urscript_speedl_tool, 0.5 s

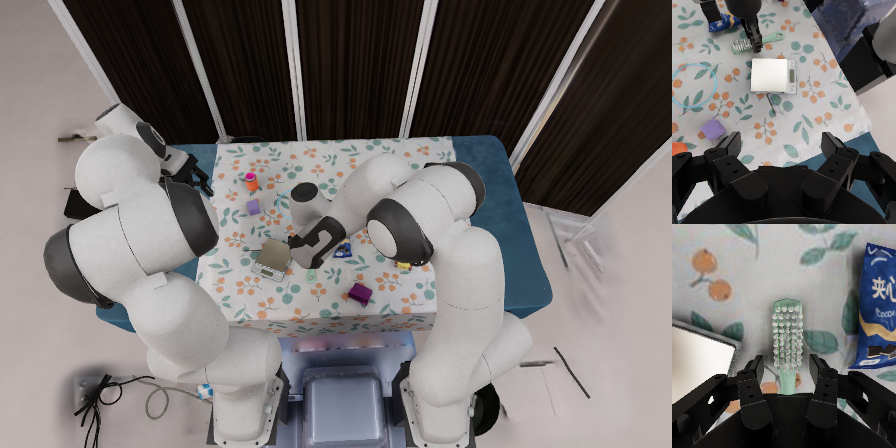R -80 1113 582, 0 100 0, 100 0 0, 49. L -376 899 614, 40 91 -15, -37 0 -93, 85. Camera 1137, 0 85 53, 100 0 0

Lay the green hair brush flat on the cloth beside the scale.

speedl(in_tool([0.001, 0.000, 0.000, 0.00, 0.00, 0.00]), a=5) # right
rq_move(228) # right
speedl(in_tool([0.000, 0.000, -0.001, 0.00, 0.00, 0.00]), a=5) # left
rq_move(0) # left
